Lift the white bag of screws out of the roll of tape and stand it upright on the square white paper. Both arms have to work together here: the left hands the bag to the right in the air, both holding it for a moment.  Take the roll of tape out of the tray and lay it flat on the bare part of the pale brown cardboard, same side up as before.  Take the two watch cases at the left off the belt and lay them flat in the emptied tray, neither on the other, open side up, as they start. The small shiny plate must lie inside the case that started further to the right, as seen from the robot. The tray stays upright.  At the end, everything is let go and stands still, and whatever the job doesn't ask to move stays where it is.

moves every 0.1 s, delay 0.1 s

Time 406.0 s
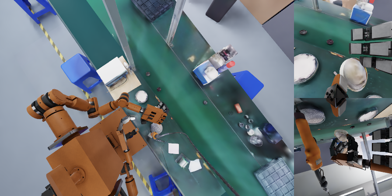C585 R472762216593529521487582444101e479749071 L508761250487582556592488538035e387745243

R532511525491505488505 L500500500e498504520
R536507525492505489506 Le497504525
R536505524493504490505 L500499503
R537504524494504490506
R537504524493504490500
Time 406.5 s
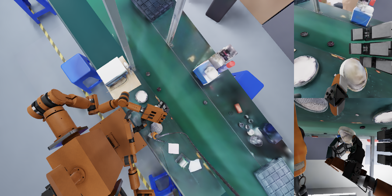C585 R490766229599512511498575434114e480752083 L508761251488581557592488538035e386746248

R521501514496502495500 Le499502519
R506499504e497500505 Le499502518
Re494500500
R498504500
hold
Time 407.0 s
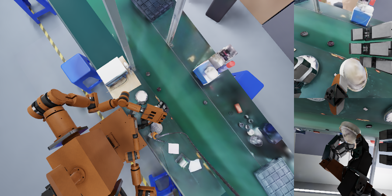C585 R496766232599507509501572431114e482752088 L508760251488581557592488538035e386746251

hold
hold
hold
hold
hold
